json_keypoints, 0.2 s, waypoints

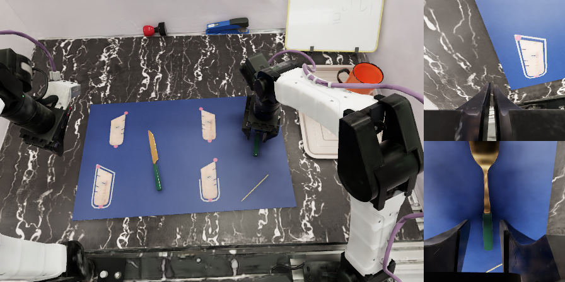R 362 -118 18, 16 -2 -99, -16 -99 -1, 39. L 267 369 120, 15 -5 -99, -26 -97 1, 0. Camera 2 -1 702, 44 2 -90, 2 -100 -1
{"right": {"points": [342.6, -115.7, 136.3, 366.8, -89.2, 18.1, 357.3, -147.0, 17.6]}, "left": {"points": [248.0, 374.4, 238.2, 264.0, 359.1, 119.8, 269.1, 378.4, 119.7]}}

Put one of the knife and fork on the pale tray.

{"right": {"points": [339.5, -116.9, 131.9, 362.5, -96.3, 13.5, 354.7, -143.9, 13.5]}, "left": {"points": [247.9, 374.0, 237.4, 263.6, 358.8, 118.9, 268.6, 378.1, 118.8]}}
